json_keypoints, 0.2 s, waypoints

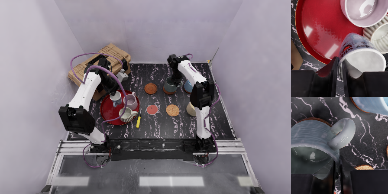R 431 -198 96, 18 -31 -93, -65 -75 12, 6. L 308 250 178, 19 -26 -95, -79 -62 1, 6. Camera -126 23 852, 51 2 -86, 0 -100 -3
{"right": {"points": [409.0, -160.4, 207.9, 439.1, -187.7, 94.2, 422.0, -207.4, 97.4]}, "left": {"points": [285.1, 282.1, 291.5, 297.5, 242.3, 178.2, 318.1, 258.5, 177.8]}}

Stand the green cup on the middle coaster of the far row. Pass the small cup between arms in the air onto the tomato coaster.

{"right": {"points": [407.7, -161.4, 208.4, 435.1, -191.0, 95.0, 422.1, -206.1, 97.5]}, "left": {"points": [283.3, 282.3, 290.9, 299.3, 245.0, 177.6, 315.0, 257.4, 177.5]}}
